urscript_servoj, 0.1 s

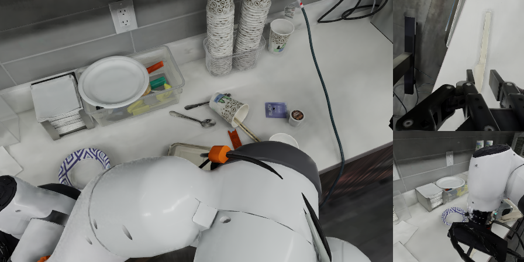R joints -5 9 39 -132 -9 138 123, 428 290 72, -2 0 -100, 99 12 -2, 26. Camera 99 131 907, 42 -31 -85, -58 -81 0
servoj([-0.0958, 0.1519, 0.6874, -2.3085, -0.1571, 2.4094, 2.1474])
rq_move(181)

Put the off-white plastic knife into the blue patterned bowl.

servoj([-0.0889, 0.1695, 0.6816, -2.2857, -0.1822, 2.4115, 2.1778])
rq_move(180)
